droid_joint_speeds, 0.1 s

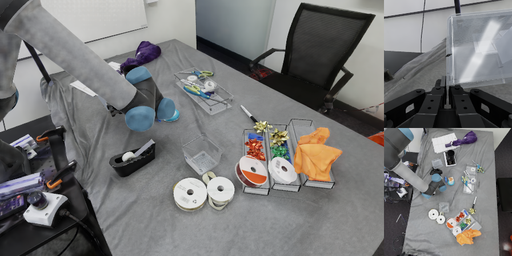R joints -209 -51 106 -73 -59 -161, 408 72 74, -46 85 -26, 89 43 -16, 3. Camera 286 -715 599, 40 62 -68, 82 -57 -4

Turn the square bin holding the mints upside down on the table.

[0.04, -0.06, 0.13, -0.08, -0.04, -0.06, 1.00]
